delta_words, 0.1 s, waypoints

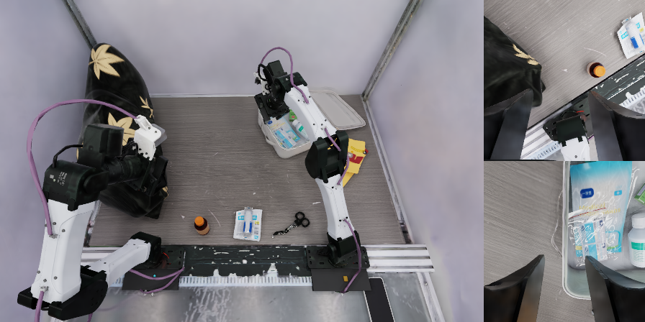R 95 795 665, -18 90 40, 91 0 42, 48. L -246 623 330, 37 76 54, 82 1 -57, 64. Camera 947, -2 86 51, 100 2 0

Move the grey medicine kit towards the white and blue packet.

R right 2 down 55 away 1 tipaway 0 close 1 L right 1 near 1 cw 1 open 1
